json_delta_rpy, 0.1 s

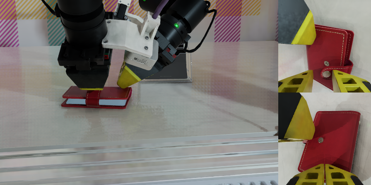R 220 3 30, -30 71 -64, 93 7 -36, 0. L 193 51 48, 53 -13 -84, -82 17 -55, 23. Camera -373 65 197, 94 -14 -30, -14 -99 0

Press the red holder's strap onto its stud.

{}
